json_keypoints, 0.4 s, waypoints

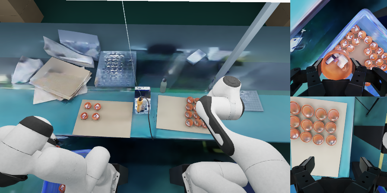R 325 -306 304, -2 2 -100, -100 0 2, 85. L 154 672 26, -1 0 -100, -67 -74 0, 51. Camera -13 33 1141, 47 1 -88, 1 -100 0
{"right": {"points": [327.9, -307.6, 423.5, 377.5, -305.9, 302.3, 272.6, -305.6, 304.8]}, "left": {"points": [154.3, 672.5, 146.3, 129.8, 646.2, 26.5, 177.4, 698.5, 26.2]}}

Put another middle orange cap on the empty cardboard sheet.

{"left": {"points": [237.5, 566.2, 237.6, 226.9, 555.0, 117.6, 247.6, 578.1, 117.6]}}
